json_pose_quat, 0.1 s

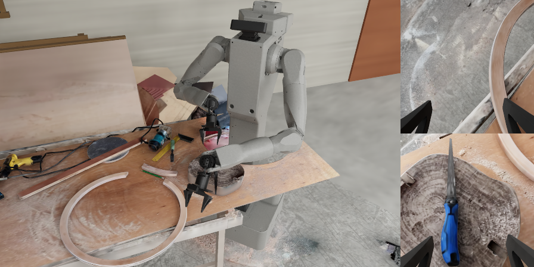R 347 -90 197, 57 24 -79, 37 -93 -1, 74. L 780 44 163, 65 2 -76, 2 -100 -1, 73. Base. Head 8 58. Camera 1754 575 1320, -73 -38 -56, -46 89 0
{"right": {"position": [0.347, -0.090, 0.197], "rotation": [0.068, -0.929, -0.174, -0.321], "gripper": 0.074}, "left": {"position": [0.780, 0.044, 0.163], "rotation": [0.006, -0.938, -0.007, -0.346], "gripper": 0.073}, "base": [0.000, 0.000, 0.000], "head": [0.138, 1.010]}

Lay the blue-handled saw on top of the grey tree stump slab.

{"right": {"position": [0.347, -0.092, 0.203], "rotation": [0.067, -0.928, -0.174, -0.323], "gripper": 0.075}, "left": {"position": [0.780, 0.044, 0.164], "rotation": [0.005, -0.937, -0.007, -0.348], "gripper": 0.074}, "head": [0.138, 1.007]}
